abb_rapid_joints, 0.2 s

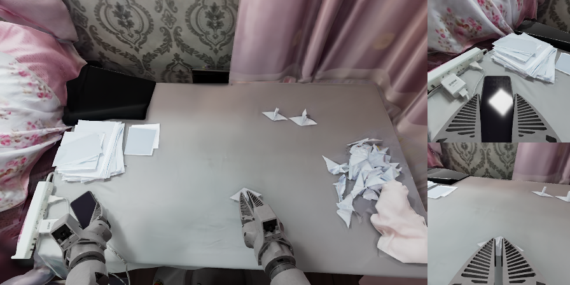R joints -90 -6 -15 -144 -8 -49 4, 420 -89 34, 78 22 -59, 27 -96 0, 13. L joints 90 -10 -4 -145 -24 46 48, 358 391 28, 56 52 -64, 67 -74 -1, 70. Camera 236 -21 716, 48 5 -88, 3 -100 -4
T_ROB_R: MoveAbsJ [-89.8,-5.5,-14.7,-143.6,-7.9,-49.4,4.0], vmax, fine, tool0;
T_ROB_R: g_MoveTo 12.5;
T_ROB_L: MoveAbsJ [90.3,-9.6,-3.7,-145.4,-24.3,46.1,47.9], vmax, fine, tool0;
T_ROB_L: g_MoveTo 69.6;

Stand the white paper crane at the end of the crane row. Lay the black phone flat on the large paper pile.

T_ROB_R: MoveAbsJ [-89.0,-5.7,-15.6,-148.1,-8.6,-54.8,4.2], vmax, fine, tool0;
T_ROB_R: g_MoveTo 11.6;
T_ROB_L: MoveAbsJ [89.4,-10.4,-4.0,-149.6,-25.4,50.6,49.7], vmax, fine, tool0;
T_ROB_L: g_MoveTo 62.2;
